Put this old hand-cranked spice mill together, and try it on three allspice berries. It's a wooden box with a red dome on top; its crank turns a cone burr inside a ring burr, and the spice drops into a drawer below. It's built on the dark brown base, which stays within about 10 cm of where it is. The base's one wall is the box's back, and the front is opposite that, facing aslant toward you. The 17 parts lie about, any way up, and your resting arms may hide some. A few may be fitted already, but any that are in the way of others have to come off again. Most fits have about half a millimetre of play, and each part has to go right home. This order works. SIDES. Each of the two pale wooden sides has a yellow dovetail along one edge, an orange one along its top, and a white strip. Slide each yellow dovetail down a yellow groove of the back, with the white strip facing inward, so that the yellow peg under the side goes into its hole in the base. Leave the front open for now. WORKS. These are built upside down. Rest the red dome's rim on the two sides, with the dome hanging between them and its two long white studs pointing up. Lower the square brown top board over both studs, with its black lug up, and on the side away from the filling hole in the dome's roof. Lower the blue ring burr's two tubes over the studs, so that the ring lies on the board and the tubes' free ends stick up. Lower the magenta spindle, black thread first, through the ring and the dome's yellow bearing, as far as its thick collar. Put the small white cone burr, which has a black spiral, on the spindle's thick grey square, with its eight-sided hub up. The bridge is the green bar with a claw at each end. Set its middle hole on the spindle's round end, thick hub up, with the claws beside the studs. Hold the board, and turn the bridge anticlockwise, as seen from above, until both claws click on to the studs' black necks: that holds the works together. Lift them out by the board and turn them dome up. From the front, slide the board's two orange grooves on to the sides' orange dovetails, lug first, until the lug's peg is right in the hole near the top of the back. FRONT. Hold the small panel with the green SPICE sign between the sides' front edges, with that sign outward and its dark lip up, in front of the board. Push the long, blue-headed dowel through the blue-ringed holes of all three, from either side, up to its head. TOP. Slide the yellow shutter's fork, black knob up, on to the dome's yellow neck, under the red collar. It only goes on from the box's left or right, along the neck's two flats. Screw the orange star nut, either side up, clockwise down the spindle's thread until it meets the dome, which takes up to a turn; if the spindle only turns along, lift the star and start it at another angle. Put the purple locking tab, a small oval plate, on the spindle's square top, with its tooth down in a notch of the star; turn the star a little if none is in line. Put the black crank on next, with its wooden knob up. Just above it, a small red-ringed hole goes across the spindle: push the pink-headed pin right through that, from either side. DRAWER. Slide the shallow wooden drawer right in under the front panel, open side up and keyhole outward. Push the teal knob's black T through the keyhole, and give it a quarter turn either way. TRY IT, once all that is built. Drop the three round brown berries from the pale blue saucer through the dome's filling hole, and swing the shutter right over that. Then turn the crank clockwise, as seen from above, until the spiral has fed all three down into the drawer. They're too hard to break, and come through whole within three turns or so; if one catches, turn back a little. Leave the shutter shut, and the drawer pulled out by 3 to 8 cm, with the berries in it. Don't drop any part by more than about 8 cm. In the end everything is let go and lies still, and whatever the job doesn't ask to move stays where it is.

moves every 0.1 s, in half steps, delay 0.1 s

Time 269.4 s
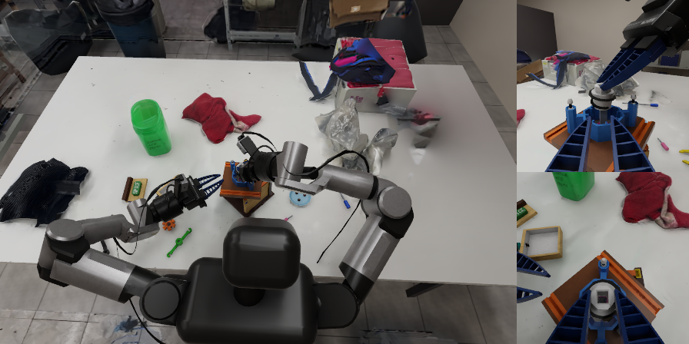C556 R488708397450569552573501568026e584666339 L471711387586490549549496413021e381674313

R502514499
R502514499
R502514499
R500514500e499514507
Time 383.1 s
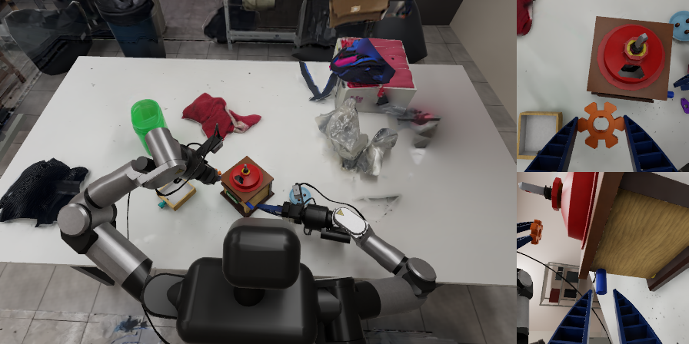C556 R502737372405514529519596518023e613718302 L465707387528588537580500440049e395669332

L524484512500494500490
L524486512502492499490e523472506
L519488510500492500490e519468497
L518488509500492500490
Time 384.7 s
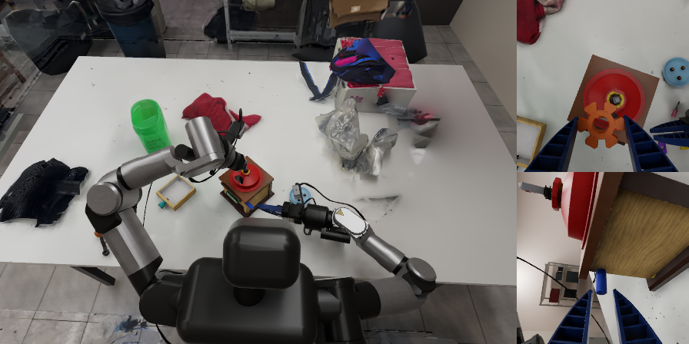C556 R502737372405514529519596518023e613718302 L485701396519587545592500461050e415658340

L515500508502494499490
L515500508502494499490e518488500
L514500506500494500490e517486498
L509498504500494500490
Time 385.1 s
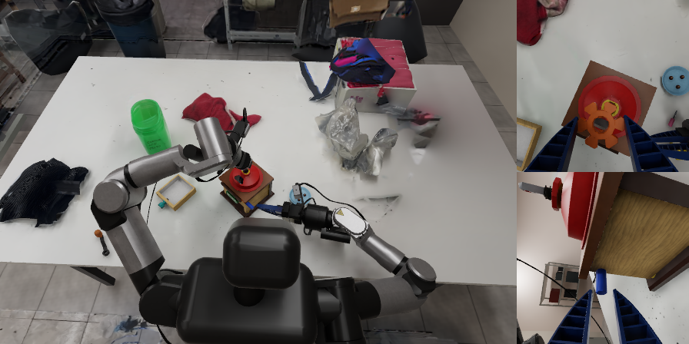C556 R502737372405514529519596518023e613718302 L488701397518587547594500465050e418656341

L508502502
L506506503500496500490
L506508503
L505506502
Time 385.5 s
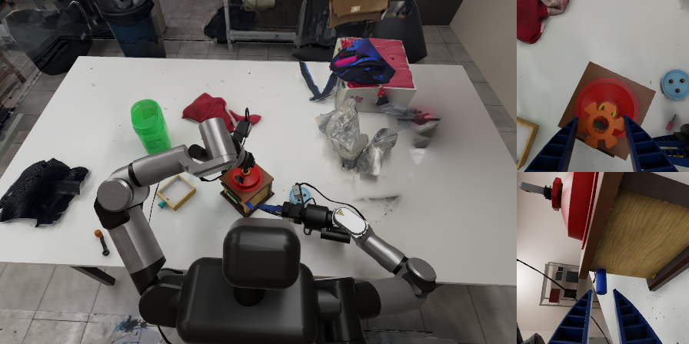C556 R502737372405514529519596518023e613718302 L490702398516587547595500468050e421655341

L504504503502498499490
L504506503
L505508502500498500490
L505508502
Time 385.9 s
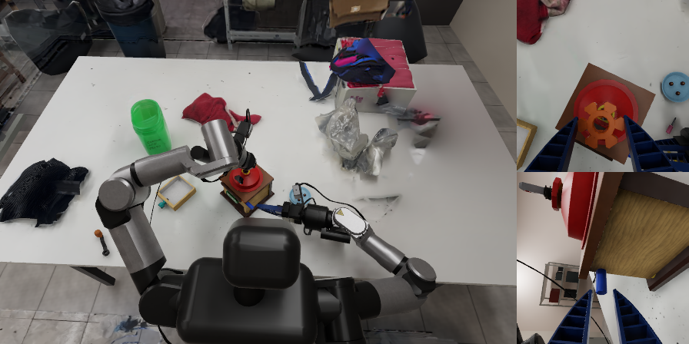C556 R502737372405514529519596518023e613718302 L490703398515586548595500469050e422656342

L504508503500496500490
L504508503
L505508502
L505508502502498499490
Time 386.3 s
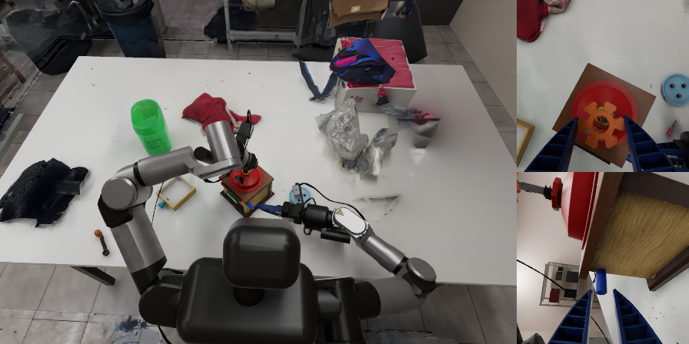C556 R502737372405514529519596518023e613718302 L491704399514586549596500471050e423656342

L503506501
hold
hold
hold
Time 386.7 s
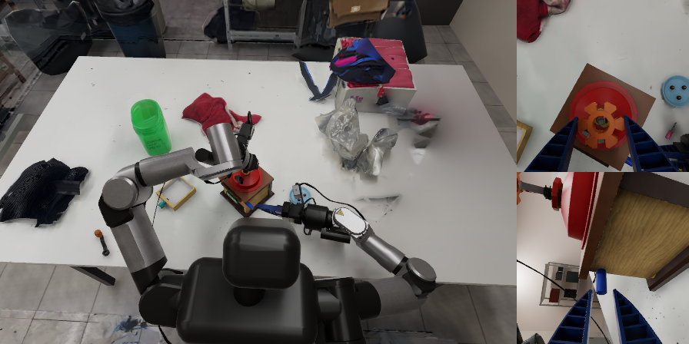C556 R502737372405514529519596518023e613718302 L492705399514586549596500472050e423656342

hold
hold
L500500500504500498490
hold
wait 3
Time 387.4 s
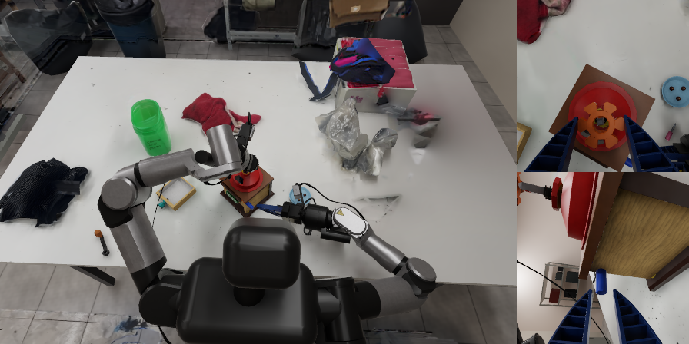C556 R502737372405514529519596518023e613718302 L492706399515585550596500472050e422656342

L498504501
L498508501
L500510500
L500508500
L500506500
L500506500
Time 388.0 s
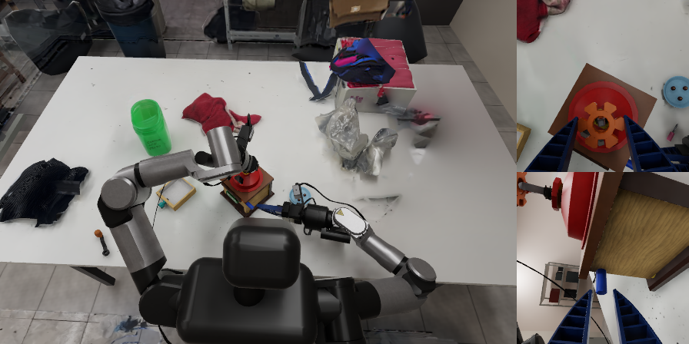C556 R502737372405514529519596518023e613718302 L492707399515585550596500472050e422657343

L502508499
L500510500
L500510500
L500506500
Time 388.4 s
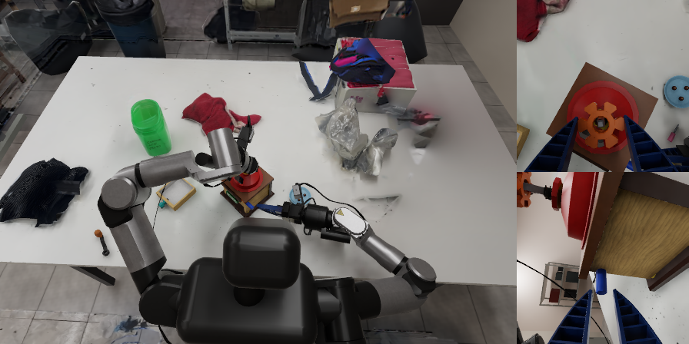C556 R502737372405514529519596518023e613718302 L492709399515585550596500472050e422657343

L500506500
L500508500
L500510500
L502508499
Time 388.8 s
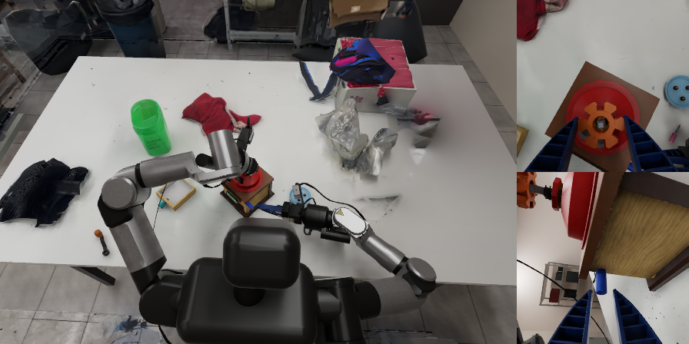C556 R502737372405514529519596518023e613718302 L492710399515585550596500472050e421658343

L502506499
L500506500
L500508500
L500510500
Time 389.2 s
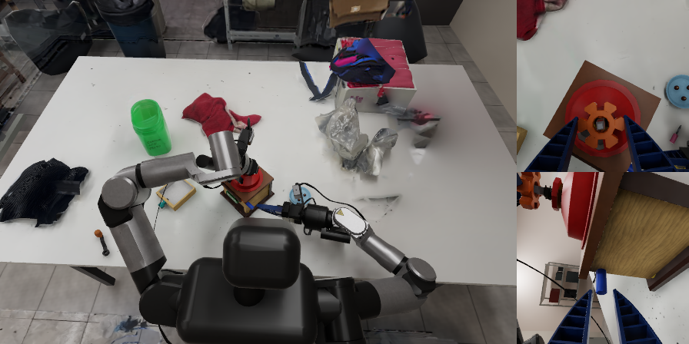C556 R502737372405514529519596518023e613718302 L492711399515585550596500472050e421658343

L502510499
L500506500
L500506500
L500508500
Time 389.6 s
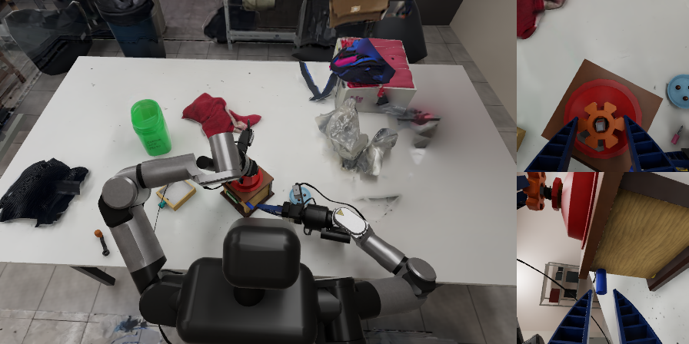C556 R502737372405514529519596518023e613718302 L492713399515585550596500472050e421659344

L502510499
L502508499
L502506499
L500500500
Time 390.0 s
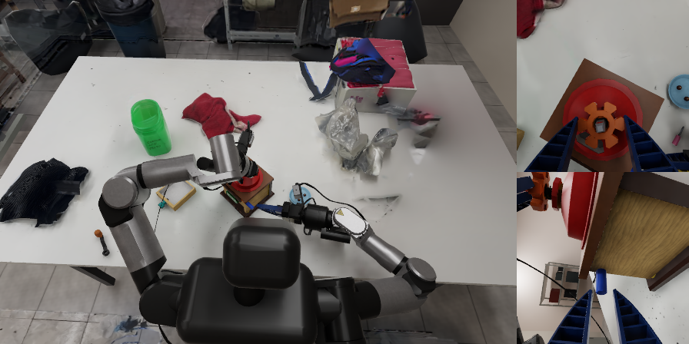C556 R502737372405514529519596518023e613718302 L492714399515585551596500472050e420659344

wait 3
L500502500
L500504500
L500504500502516499490
L500504500502532499490
L499506498499536498490
L500506500497536499490
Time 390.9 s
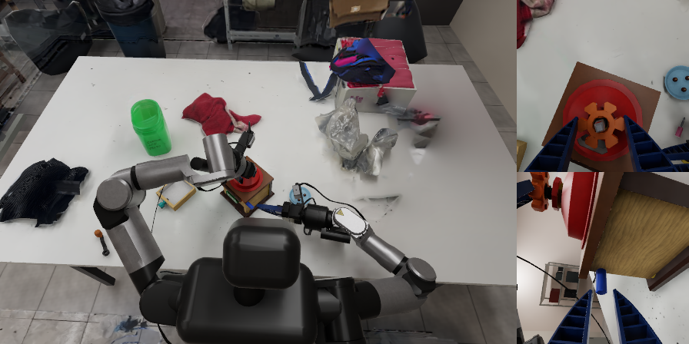C556 R502737372405514529519596518023e613718302 L492714399523584549591500458050e416661343

L500504500500536500490
L500500500499536498490
L500500500499528498490
L500500500499518498490
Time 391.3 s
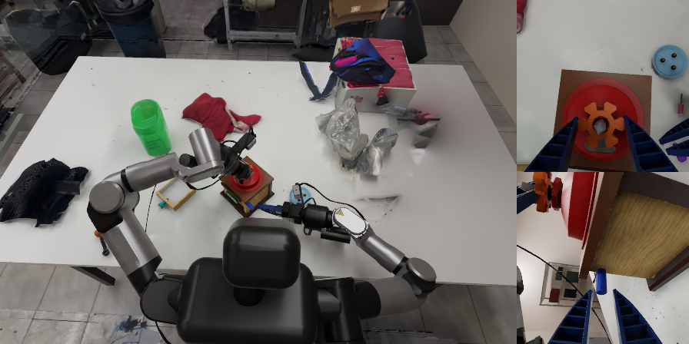C556 R502737372405514529519596518023e613718302 L492715399534585540576500435050e411664342

L500498500500518500490
L500498500500518500490
L500498500499518498490
L502498499499518498490
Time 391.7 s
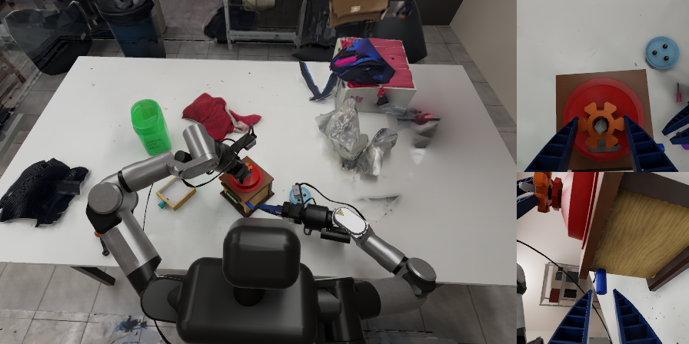C556 R502737372405514529519596518023e613718302 L492715399540585535566500425050e409666343

L500498500499518498490
L500498500500518500490
L500498500500518500490
L502498499499518498490
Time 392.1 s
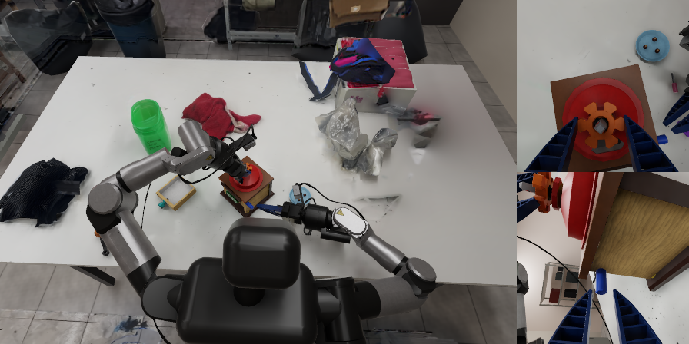C556 R502737372405514529519596518023e613718302 L492715399544585529555500417050e409668343

L502498499499518498490
L502498499500518500490
L502498499500526500490
L502500499500534500490
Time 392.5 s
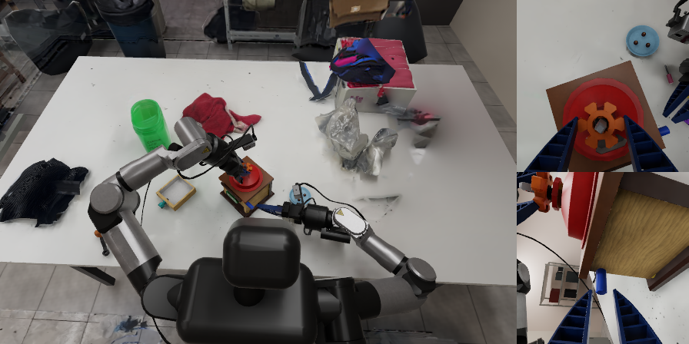C556 R502737372405514529519596518023e613718302 L492715399548585522542500409050e409670344

L502500499499536498490
L502500499497536499490
L502500499497536499490
L503500501500536500490
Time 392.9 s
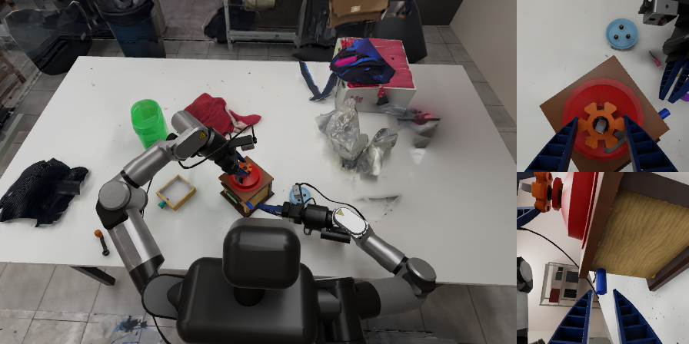C556 R502737372405514529519596518023e613718302 L492715399553585508516500401049e413673347

L502500499500536500490e539494513
L502500499498536501490e546490514
L501498502498518501490
hold
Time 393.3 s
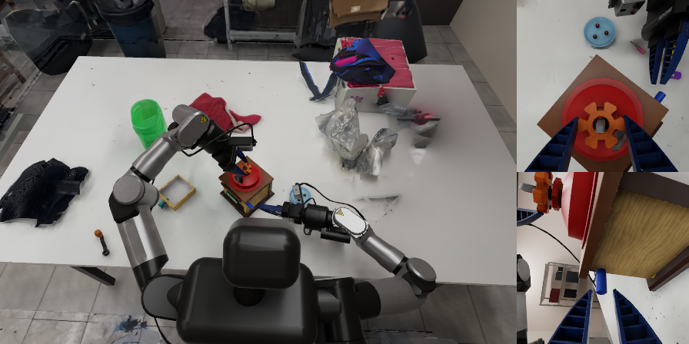C556 R502737372405514529519596518023e613718302 L492715399553585495491500400049e420673350

hold
hold
hold
L502498499500500500514
L502500499500500500513
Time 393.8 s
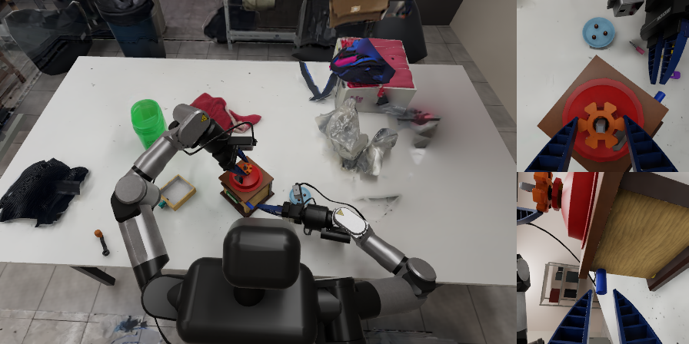C556 R502737372405514529519596518023e613718302 L492715399553585494490499401050e421673351

L502500499500502500511
hold
hold
hold
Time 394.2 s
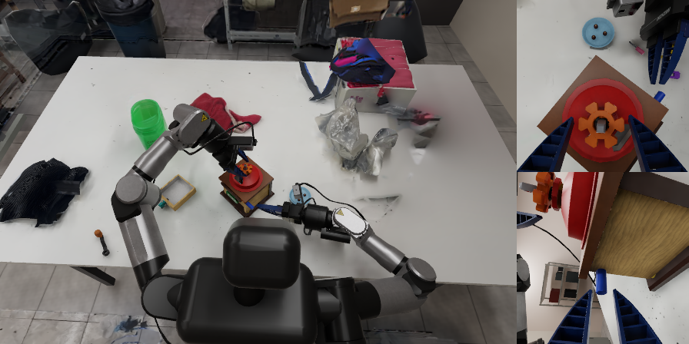C556 R502737372405514529519596518023e613718302 L492715399553585494489499401061e421673351

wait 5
L498490501501492497500
L500480500501486497500
L498484501502478495500
L500492500501472493500
L496500500501468493500e452482469
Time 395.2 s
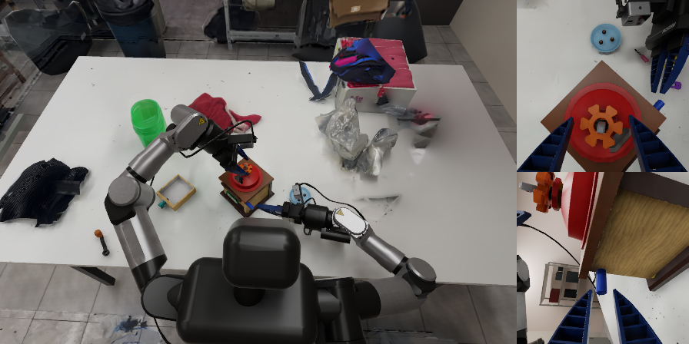C556 R502737372405514529519596518023e613718302 L493712399556583501502499400061e417672348

L496504500502468495500e455480467
L495504498502466495500
L497502499503468494500
L496502500504468495500
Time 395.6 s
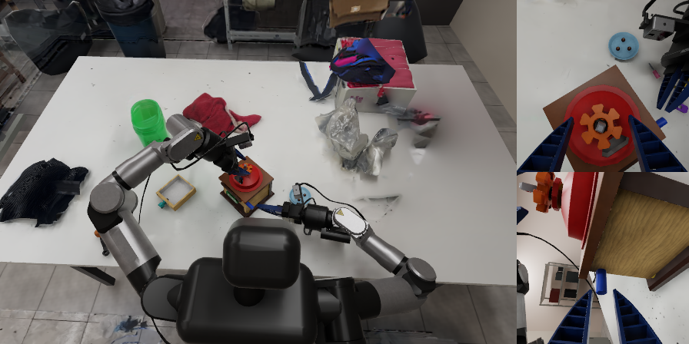C556 R502737372405514529519596518023e613718302 L492712399558580515527499404061e408669343

L496502500504468495500
L497502499504468495500
L497502499506468494500
L499502498506468494500
